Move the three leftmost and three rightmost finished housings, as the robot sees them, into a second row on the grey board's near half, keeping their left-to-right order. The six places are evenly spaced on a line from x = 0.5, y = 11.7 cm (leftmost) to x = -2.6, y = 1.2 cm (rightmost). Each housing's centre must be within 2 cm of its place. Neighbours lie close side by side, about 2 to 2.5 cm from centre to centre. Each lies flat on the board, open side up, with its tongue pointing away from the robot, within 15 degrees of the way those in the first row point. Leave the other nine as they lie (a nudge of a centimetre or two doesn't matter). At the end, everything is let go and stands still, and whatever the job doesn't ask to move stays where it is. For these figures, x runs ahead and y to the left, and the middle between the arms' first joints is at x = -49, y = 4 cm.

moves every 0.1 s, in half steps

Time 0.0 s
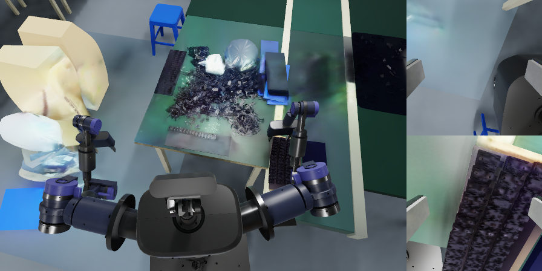C562 R604806404502600503600498507090e615791346 L366806387501600501600499507090e365792330

R476500504500514500495 L523502512500490500495
R458504505498528500495 L546500525500480500495
R431506510498540500492 L572498537500470500492
R413506512496550500492 L589500546498460500492
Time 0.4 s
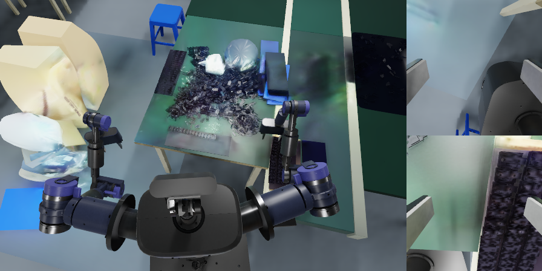C562 R593806406502600502598498482081e603791348 L378807392500600500596500526081e376791334

R393504515496558502492 L609500555498454498492
R381504516496564504492 L620500562498450498492
R369506517496568504492 L630500567498448498492
R364508519496572502492 L636500569498444498492
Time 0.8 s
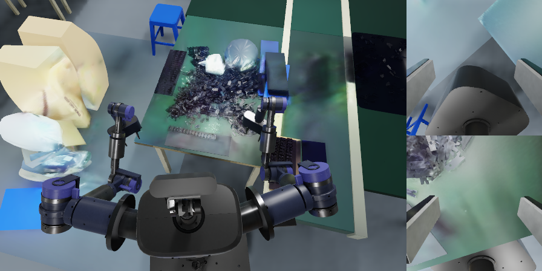C562 R570807409500600500581500442070e580789349 L400808403501600498582500558071e396787340

R361506517496572502492 L638500571498444498492
R361506517498572504493 L638500571498444498492e574450539
R369506515498570504500 L632498567500446498495e556450538
R375506514498566504500e426462491 L624498564500450498500
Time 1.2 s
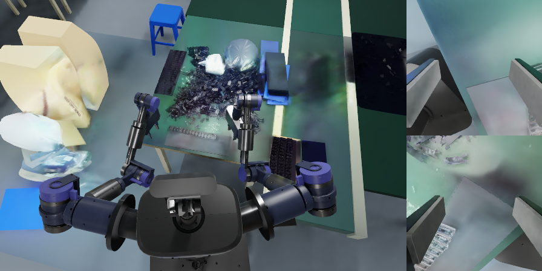C562 R538808414496600500531501405061e552779345 L432810419503600498545501589061e414776348

R387506513498558504500e452470497 L612498557498454498500
R403506514498550502500 L601496551500460496500
R423506509498540502500 L577496541500468496500e510462533
R443506506500532502500e490490503 L558496532500476496500e492470536
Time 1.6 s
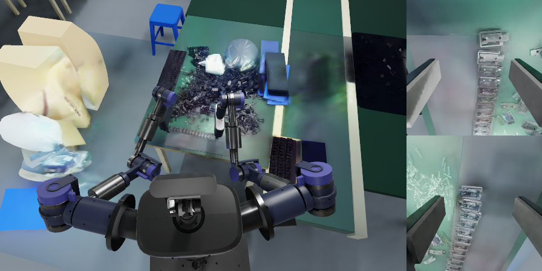C562 R518808417493600501495501400061e543773344 L452811428506600499517500598061e423767354

R472512502500516500500e517508513 L525504520500488500500
R500520502 L506510506
R508516501 L498504502
R508508499e512504507 Le483500509
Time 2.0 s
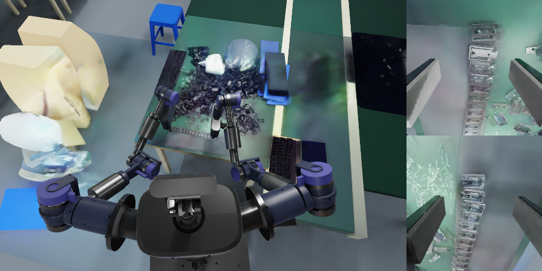C562 R515810417493600503491502400061e545774345 L454812430505600499514501599061e422766355

R506504498e510504507 L498496504e483500509
R508506499 L498498502
R508506499 L498496502
R506506498 L498496504
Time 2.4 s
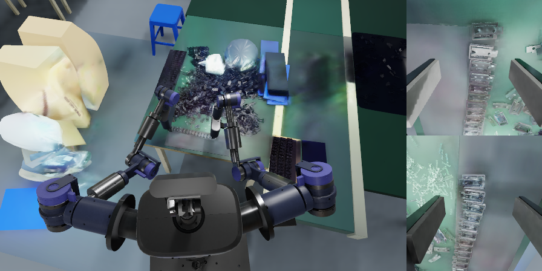C562 R515810417493600502492502400061e545775345 L454812430505600499514501599061e421766356

R504504500
hold
hold
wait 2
L492508503500498498495
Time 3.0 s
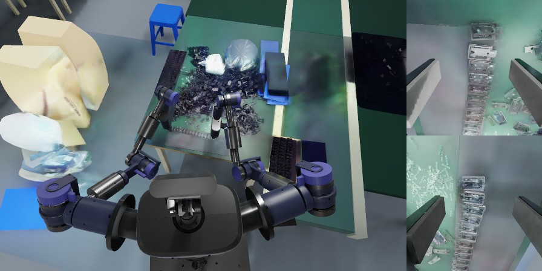C562 R515810417493600502491502400061e546775345 L454812430505600499514500599061e421766356

L485514509500496500495
L479522515500496500492
L477526519500496500492e459504515
L479524517500494500495e455504517
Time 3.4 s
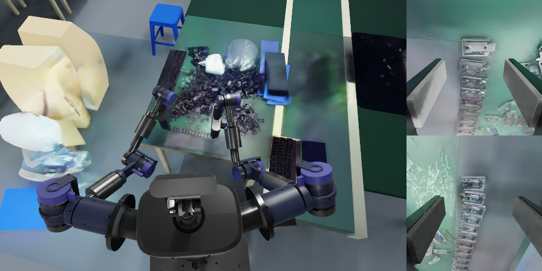C562 R515810417493600502491502400061e546775345 L450816433506600499511500599050e416767358

L479520513
L490518505
L498518502
L500510500
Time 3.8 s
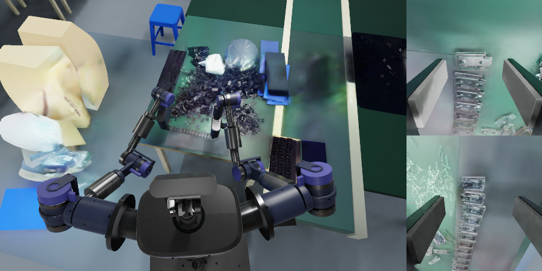C562 R515810417493600502491502400061e546775345 L448820435506600499510500600049e412768359

Le488500505
Le488500505
hold
hold
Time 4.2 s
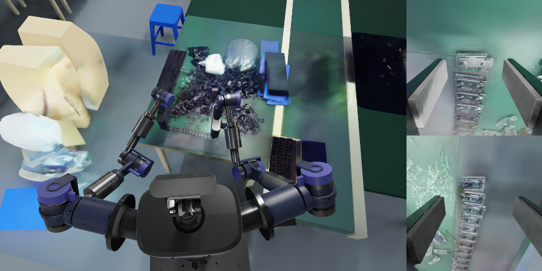C562 R515810417493600502491502400061e546775345 L448820434506600499510500600049e411768359

hold
L500510500
L502520500500504500500
L502518500
L500516500
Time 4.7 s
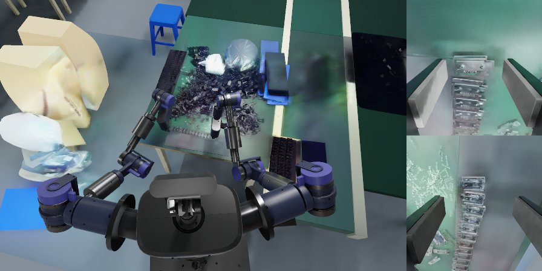C562 R515810417493600502491502400061e546775345 L448823435506600499511500599049e411768359

L500510500500500500495e478500507
L500504500500500500495e473498510
L498502500500500500492
L498500500500500500492
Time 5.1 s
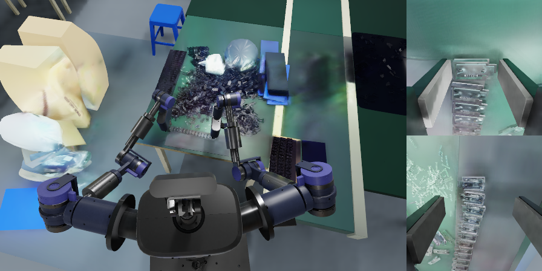C562 R515810417493600502491502400061e546775345 L448824434506600499512500599041e407768360

L500500500500500500492
L500500500500500500492
L500500500500500500492
L500500500500500500495
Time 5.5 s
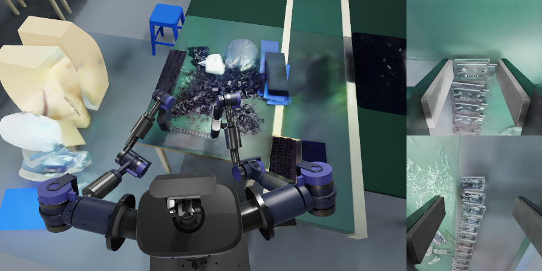C562 R515810417493600502491502400061e546775345 L448824434506600499512500599038e407768360

R500506502500500500495 L500482498500500500495
R502512502500500500495 L500464500500500500506
R502518504500500500492e529514512 L520466475500504500500
R502524506500498500492e537518516 L539472450500508500500
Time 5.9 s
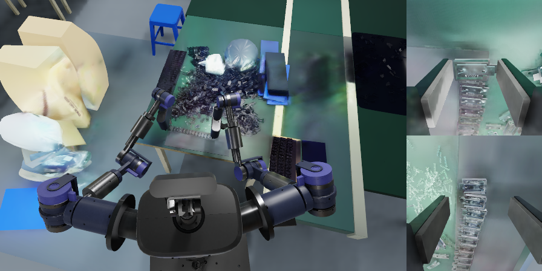C562 R516813418493600502492501400051e549777346 L450818431506600499513500599038e408768359

R508528507500498500495 L551488431498512500500e506520476
R506526506 L557498426500512500500e502524474
R502522504498498500500 L553510429500512500500
R502518504e529510516 L546516437500510500500
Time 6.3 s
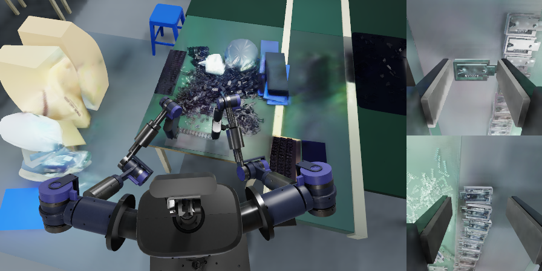C562 R516818419493600501493500400048e552778347 L462818417506600499521500598038e410773354

R502514502e533512514 L526516466
R504516502 L507516488e480502505
R500508502 L498508500e477496513
L496504502
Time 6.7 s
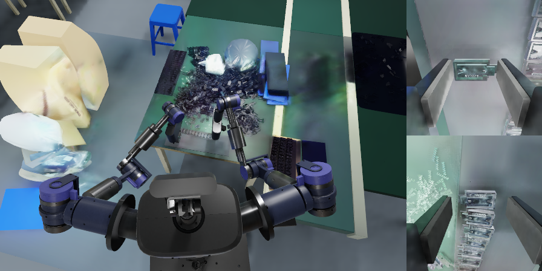C562 R517821419493600501493500400048e556780349 L463821414506600498522501597038e409775352

hold
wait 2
R500508502 L500506500
R498516504502502500500 L500514500
R498516502 L500516500
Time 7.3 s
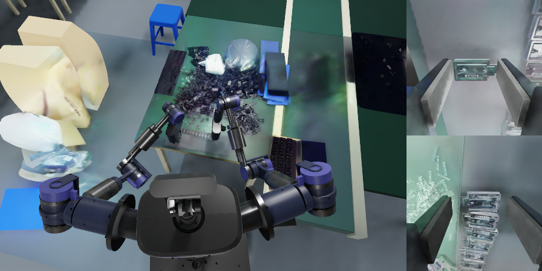C562 R516823420493600502492501400048e556780348 L464822414506600498523500597038e408775352

R500514498e520508505 L500516498e479496511
R500510498500500500495e523506512 L500510500498500500514e475494516
R504506500500500500495 L496504502500500500510
R502500502500500500492
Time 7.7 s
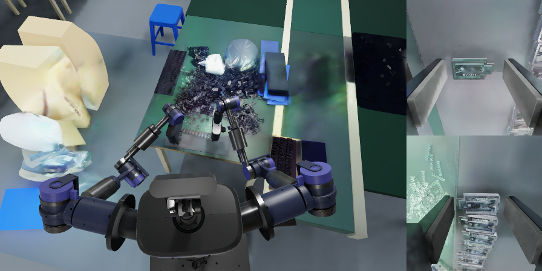C562 R516824419493600501493501400043e559782349 L464824414506600498523500597049e405774353

R500500502500500500492
R500500500500500500492
R500500500500500500492
R500500502500500500495
